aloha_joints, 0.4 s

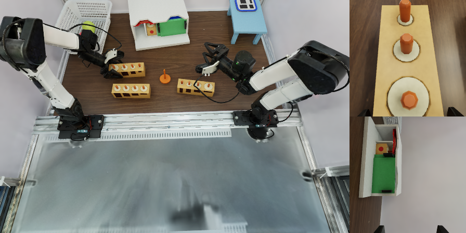R joints 42 77 8 68 3 -89, 264 -175 170, 78 63 -2, 1 1 100, 49. L joints -9 101 48 -29 44 75, 277 241 31, 1 -70 -71, -100 -3 2, 75. Camera -291 -23 746, 39 -1 -92, -3 -100 0
[-0.157, 1.758, 0.846, -0.499, 0.761, 1.314, 0.84, 0.731, 1.337, 0.140, 1.187, 0.049, -1.556, 0.55]

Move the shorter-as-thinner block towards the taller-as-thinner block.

[-0.156, 1.761, 0.846, -0.495, 0.758, 1.315, 0.80, 0.731, 1.337, 0.140, 1.187, 0.049, -1.556, 0.56]
